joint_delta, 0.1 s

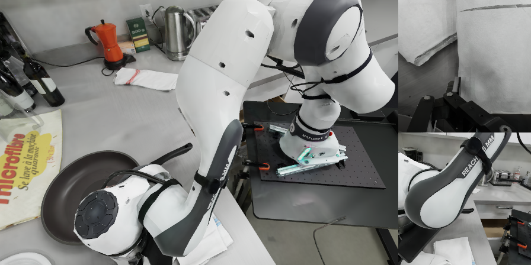R joints 24 42 15 -99 -17 137 48, 520 412 446, -1 -2 -100, -2 100 -2, 84. Camera 360 507 1100, 5 -64 -77, -100 -7 0

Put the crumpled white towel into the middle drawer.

R506528493515496527507500
